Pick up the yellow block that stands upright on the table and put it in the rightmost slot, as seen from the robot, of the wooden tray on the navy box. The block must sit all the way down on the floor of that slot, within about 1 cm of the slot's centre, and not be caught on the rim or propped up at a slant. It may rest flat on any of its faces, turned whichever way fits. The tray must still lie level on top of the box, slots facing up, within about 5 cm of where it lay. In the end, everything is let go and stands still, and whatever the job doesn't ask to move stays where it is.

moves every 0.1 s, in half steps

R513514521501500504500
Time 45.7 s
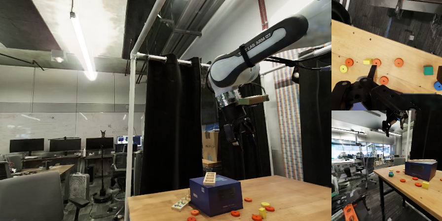C492 R574516401524597497419518444083e616450298

R526528540500498508500
R538548560501498510500
R545560568501498510500
R548568571501498510500
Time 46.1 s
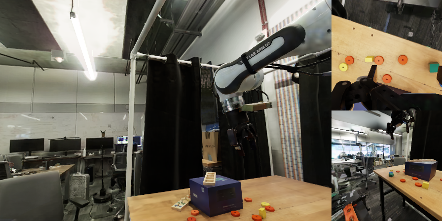C492 R579522408519598497418514444083e616450301

R537552556502496506500
R534554552502496506500
R532556553502496508500
R535564556504496507500
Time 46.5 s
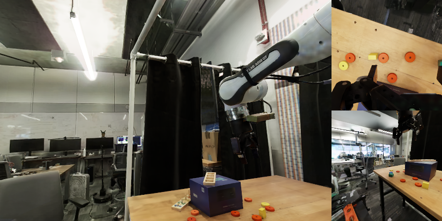C492 R583531416515599497418511444083e615449306

R533552547502496506500
R532558545502496506500
R531562547502496508500
R532572551503496510500
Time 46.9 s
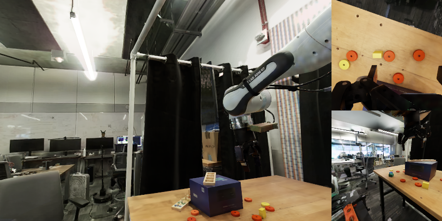C492 R587540422513599498418509443083e614448311

R527560542502498508500
R526564540502498508500
R523568541503498510500
R524576545501498512500
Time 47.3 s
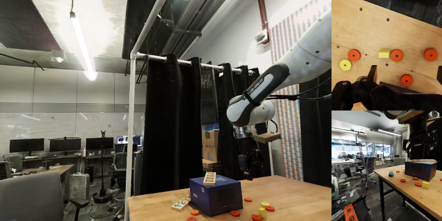C492 R592550427510599499419508443083e613448317

R519562536501498510500
R521568536501498510500
R516566535501498510500
R516566533503498510500
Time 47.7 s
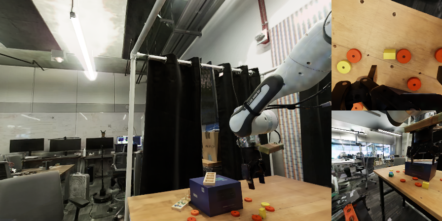C492 R594560432507600499419505442083e611449323

R515562531503498510500
R511546524502498508500
R508538519502498508500
R507530517502498508500
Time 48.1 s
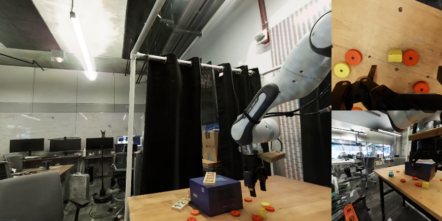C492 R596568435504600499419503442083e610449329

R506526515502498508500
R506524513502498508500
R505522511502500508500
R505520511502500508500
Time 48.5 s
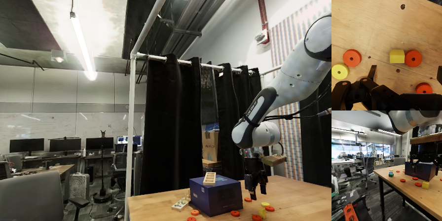C492 R597571436502600499419501441083e609450332

R505520511502500508500
R505518511504498507500
R505514509504498505500
R504508507
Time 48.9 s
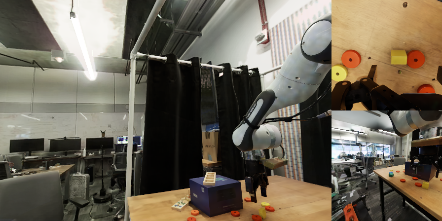C492 R597574436501600499419500441083e609450333

R504504507
R502500508
R502500508
R504500505
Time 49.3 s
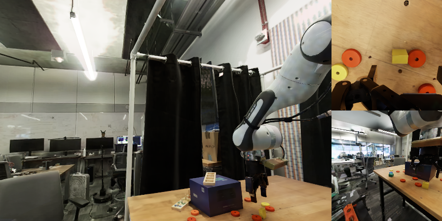C492 R597574437500600500419500441083e609450333

hold
hold
hold
hold
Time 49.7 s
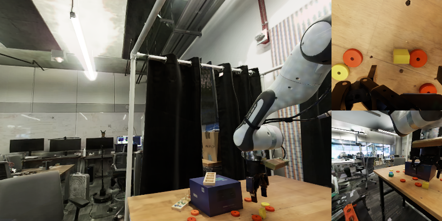C492 R598574437499600500419499441083e609450334

hold
R502516499
R506528498
R508536498500498500500
R508536498
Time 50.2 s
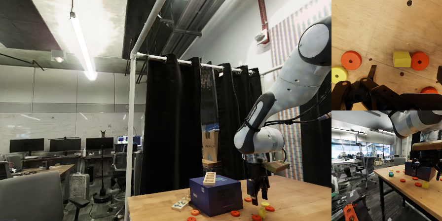C492 R598577437499600500420499440083e608451335

R506532500500496500500
R502526501
R502522501
R502516501
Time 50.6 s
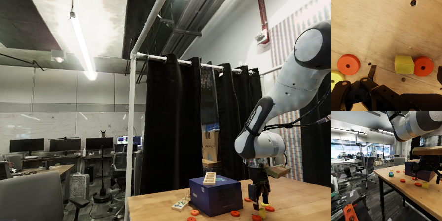C492 R598582437499600500421499439083e607451337

R502514501
R502516501
R502514501
R502510499
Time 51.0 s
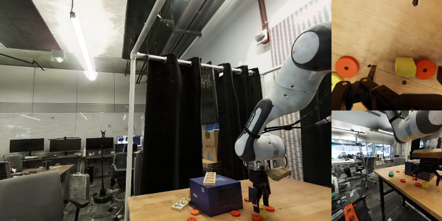C492 R598584437499600500421499439083e607452339

R500504500
R501500502
hold
hold
R500498500500500500460
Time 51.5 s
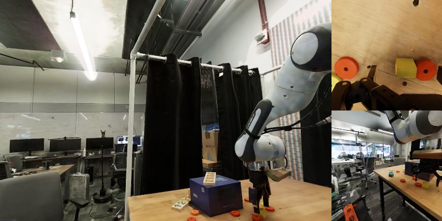C492 R598584437499600500421499439082e607452339

R500498500500500500460
R500498500500500500460
R500498500500500500460
R500498500500500500460
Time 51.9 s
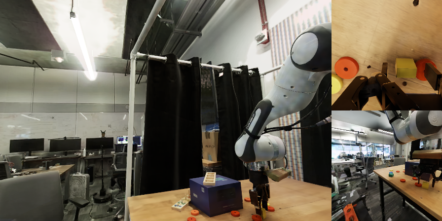C492 R598584437499600500421499439049e607452339

R500498500500500500460
R500498500500500500460
R500498500500500500464
R500498500500500500472
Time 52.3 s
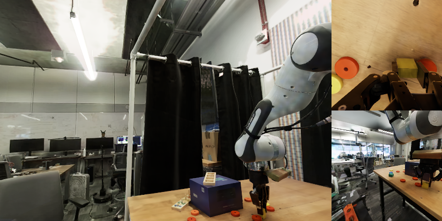C492 R598584437499600500421499439028e607452339

R500498500500500500472
R500498500500500500472
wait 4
R499472502
R499446502
R494404508498490501490
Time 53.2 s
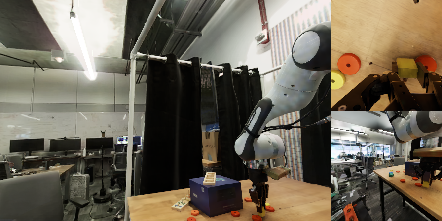C492 R598581438498600501421500439028e607451338

R490372509498482499490
R483354520498476499490
R477350528497472497490
R464362542496470495490
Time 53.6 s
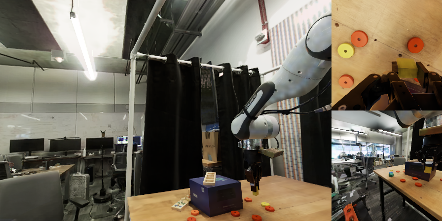C492 R595560442496600502428498431028e609450331

R456374557496470493490
R447396576496468493490
R441412590496468493490
R441440597495472491490
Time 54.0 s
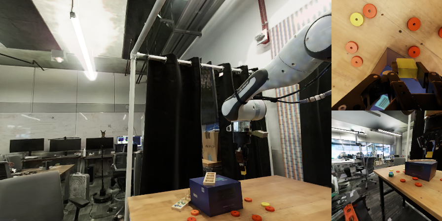C492 R588541451496600503440500420028e608450333

R439464597494476493490
R440480595492478494490
R440492595493480496490
R438498595493480496490
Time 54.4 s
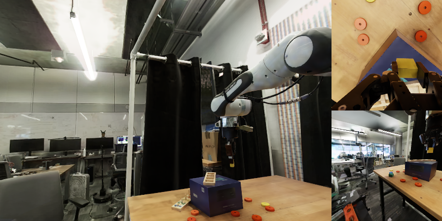C492 R580536463498600502449501414028e603454344

R436500596493482496490
R436510594493482498490
R439516589495482497490
R447520580495484497490
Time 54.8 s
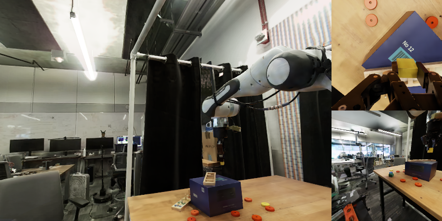C492 R572536475498600502458501409028e598460356

R455520567495486497490
R467516551495492497490
R473516541496492499490
R477516534496492499490
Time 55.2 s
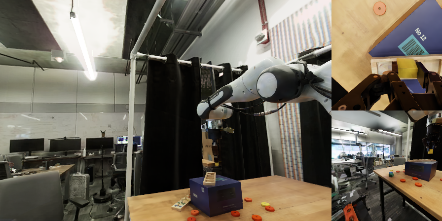C492 R568538482499600502463501407027e595466363

R479518529496492499490
R482518524494492500490
R483518522494494500490
R483518522496494499490
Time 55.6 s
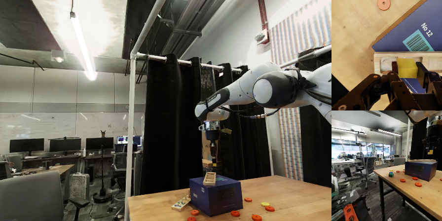C492 R566539485499600501467501406027e594469367

R483518522496494499490
R487516519496496501490
R489514514
R495512510
